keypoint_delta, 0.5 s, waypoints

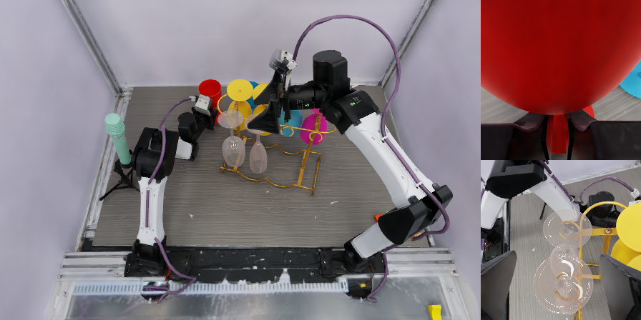R 25 573 466, -97 22 13, 17 16 97, 86. L -124 905 743, 44 6 90, 90 1 -44, 10. Camera 965, -2 87 50, 100 2 0

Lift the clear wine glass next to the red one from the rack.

R511503492500520502505500513 L508513509490506505507507496
